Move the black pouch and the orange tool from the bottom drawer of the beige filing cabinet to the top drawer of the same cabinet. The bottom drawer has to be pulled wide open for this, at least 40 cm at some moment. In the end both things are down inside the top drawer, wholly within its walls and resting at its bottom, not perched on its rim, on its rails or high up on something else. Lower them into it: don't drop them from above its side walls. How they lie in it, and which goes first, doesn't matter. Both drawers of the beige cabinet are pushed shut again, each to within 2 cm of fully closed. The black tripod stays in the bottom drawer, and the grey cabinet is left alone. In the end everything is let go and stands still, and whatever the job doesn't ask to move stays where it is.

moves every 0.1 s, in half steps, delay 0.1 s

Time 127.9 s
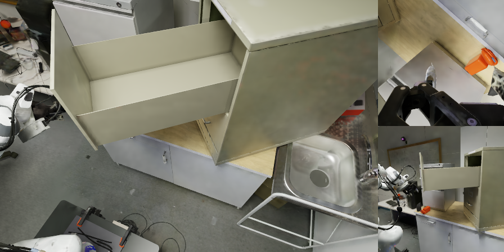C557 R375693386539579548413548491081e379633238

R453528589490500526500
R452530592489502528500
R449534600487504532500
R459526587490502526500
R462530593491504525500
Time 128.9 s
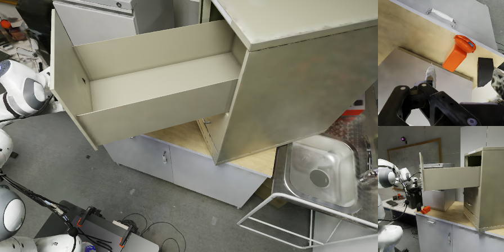C557 R368707410518592535402520498081e376633270

R478542602490520522500
R486548604490528522500
R492554605488534521500
R493550599490532518500
R494552597491534516500
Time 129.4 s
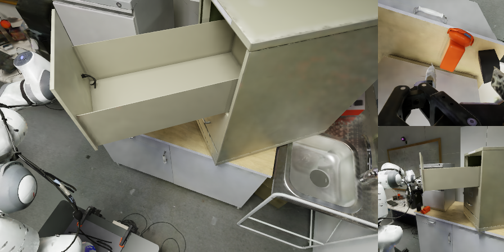C557 R368716425512595529401509513081e374638287

R493554595491536516500
R495554591490534515500
R496562587491532513500
R497570585493528512500
R495574579494526511500
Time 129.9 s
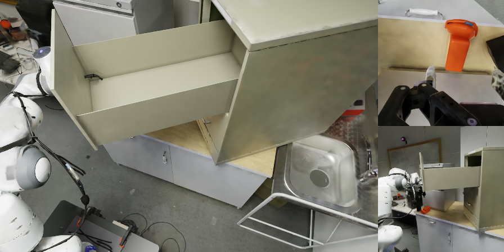C557 R370727437511597523406503533081e373647303

R492558564495520509500
R489552549496512507500
R486546538497506505500
R486542529497504505500
R486538526499504506500
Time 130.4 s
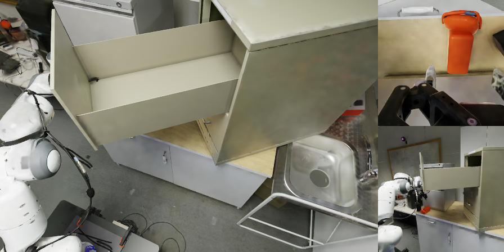C557 R372738444512597520408503539081e372655312

R486532525500502504500
R486526525502502505500
R486524526502502505500
R486522526503502506500
R486522526503502506500
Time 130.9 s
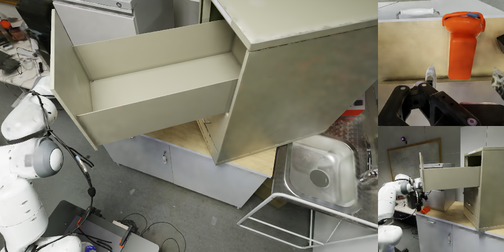C557 R372742445512598518408503540081e372657314

R486524526503502506500
R485520524502502505500
R483514523
R481508522503500506500
R481504522504500505500
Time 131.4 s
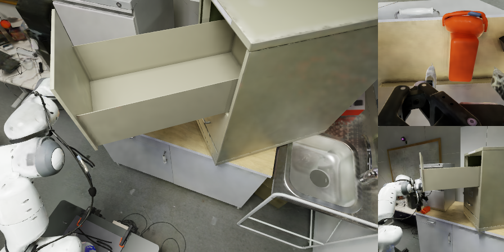C557 R373745445512598518408503540081e372659315

R482504520503500506500
R481504517
R484504516
R488504514
R492502510
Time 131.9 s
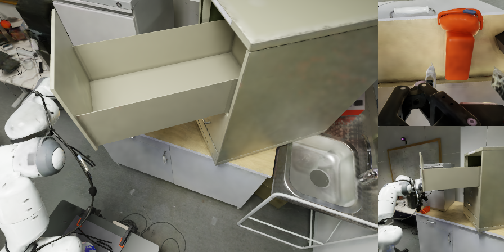C557 R371745447509598519409501541081e372659316

R495502504
hold
hold
hold
hold
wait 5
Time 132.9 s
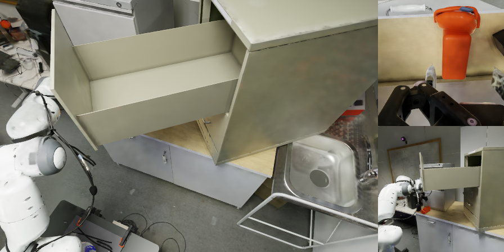C557 R371746448509598520408500540081e372661318

hold
R504524502
R507550508
R507576516
R508588518
R506582517
R505568516
R501552514
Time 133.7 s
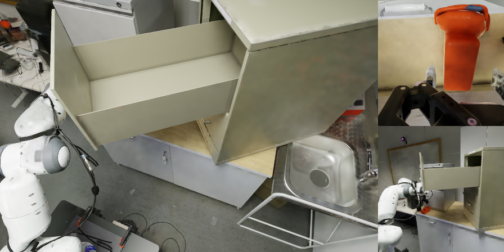C557 R372759450509598519409500540081e372665321

R501540514
R499530513
R500522512
R500520512
R499520513
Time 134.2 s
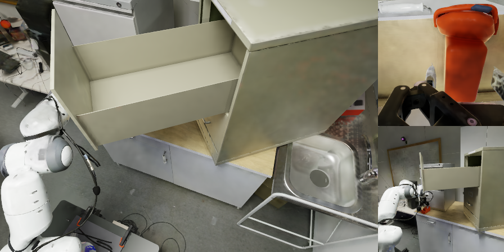C557 R373765451509598519408500540081e373668323

R501520514
R501522514
R501520514
R499516513
R498510512
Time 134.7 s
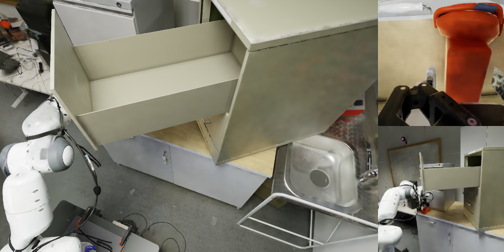C557 R373768451509598519409500540081e373670324

R499506511
R499504511
R499504511501502498460
R500504509501502498460
R499504506501502498460
